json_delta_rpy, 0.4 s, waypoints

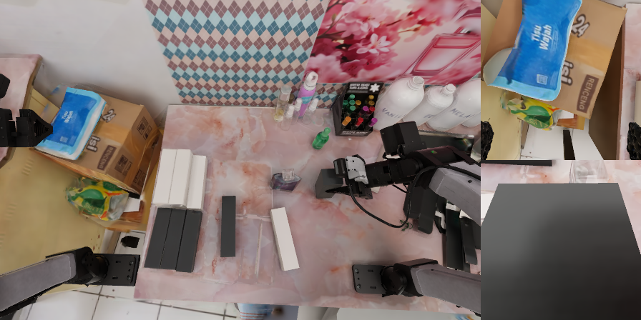R 234 -224 114, -3 76 -65, 100 5 2, 40. L 278 453 300, 46 1 -89, 3 -100 0, 94. Camera 59 -1 725, 36 2 -93, 3 -100 -1

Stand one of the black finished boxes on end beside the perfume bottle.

{"right": {"position": {"x": 18.6, "y": 18.7, "z": 5.0}, "rotation": {"roll": 10.8, "pitch": -2.3, "yaw": -2.2}, "grip": 0.40}, "left": {"position": {"x": -0.1, "y": -0.1, "z": 0.1}}}
